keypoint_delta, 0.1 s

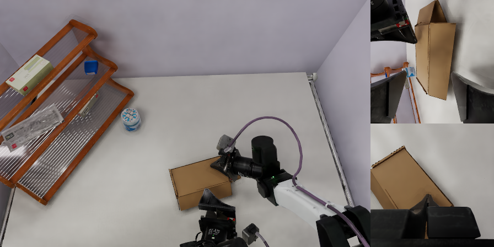R 101 845 290, -84 43 34, 39 1 92, 0. L 85 844 171, 26 41 87, 16 87 -46, 86. Camera 918, 1 89 46, 100 -1 0

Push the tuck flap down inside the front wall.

R500500500500500501500500501 L501509500491506501496496503
